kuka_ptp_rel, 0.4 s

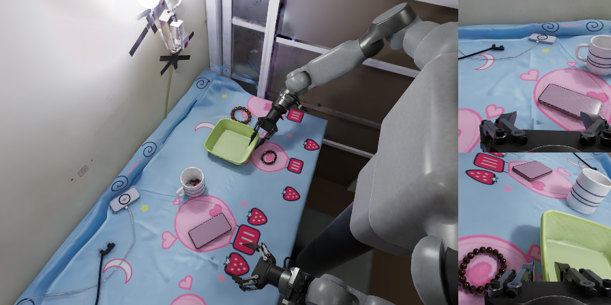R joints -40 25 -36 74 17 36 -29, 401 -237 38, 28 77 -57, 93 -8 35, 30. L joints 111 -75 -31 -125 -8 19 0, 302 211 129, 82 -12 -57, -15 -99 0, 89. Camera 266 370 979, 19 -49 -85, -93 -37 1

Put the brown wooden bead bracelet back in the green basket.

R: PTP_REL {A1 -0.10, A2 -2.11, A3 -0.03, A4 1.74, A5 0.95, A6 0.18, A7 -0.35}
R: GRIP(30.3)
